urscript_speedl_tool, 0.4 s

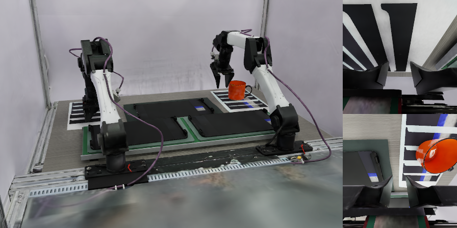R 254 462 1533, -7 94 32, 98 -1 22, 42. L -365 540 1309, 6 100 2, 24 0 -97, 64. Camera 565, 0 38 93, 100 0 0

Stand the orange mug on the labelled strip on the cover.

speedl(in_tool([0.034, 0.071, 0.001, -0.01, 0.16, -0.01]), a=5) # right
rq_move(134) # right
speedl(in_tool([0.000, 0.000, 0.000, 0.00, 0.00, 0.00]), a=5) # left
rq_move(69) # left
